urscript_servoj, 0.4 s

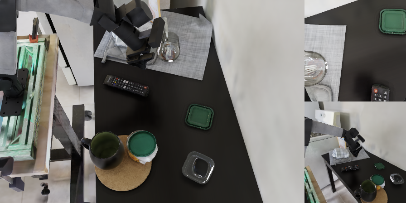R joints 4 112 90 -34 6 19, 470 26 122, 56 -7 -82, -27 -96 -10, 50. Camera 448 -585 880, 4 51 -86, 100 -8 0
servoj([0.0621, 1.9505, 1.5682, -0.5904, 0.1060, 0.3333])
rq_move(82)

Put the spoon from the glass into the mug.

servoj([0.1392, 1.7276, 1.2658, -0.2958, 0.1143, 0.1131])
rq_move(79)
